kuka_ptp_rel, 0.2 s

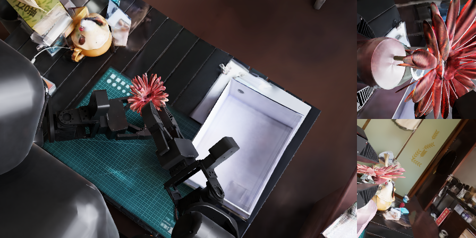R joints 16 -18 17 -99 -52 23 40, 336 -1 227, 49 87 -2, 48 -29 -83, 33. L joints -2 28 -53 -74 18 -20 3, 370 9 103, 71 -64 -30, -67 -74 0, 61. Camera 61 -255 1139, 29 20 -94, 56 -83 0

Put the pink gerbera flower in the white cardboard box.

R: PTP_REL {A1 -0.06, A2 0.01, A3 0.02, A4 0.03, A5 -0.01, A6 -0.02, A7 -0.03}
R: GRIP(27.9)
L: GRIP(20.7)
